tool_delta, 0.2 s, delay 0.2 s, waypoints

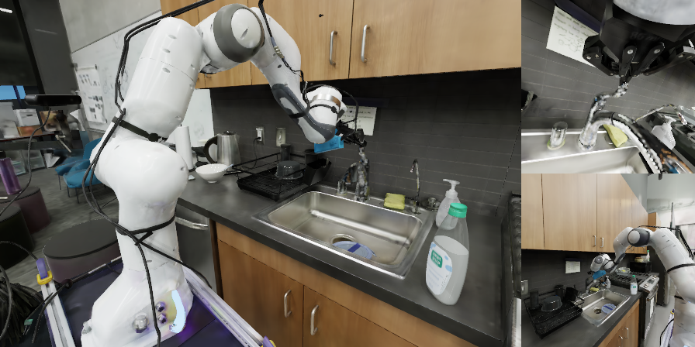R 392 209 975, 84 49 24, 42 -31 -85, 9. Camera 597, -1 31 95, 100 4 0

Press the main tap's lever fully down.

R493501499501499501499
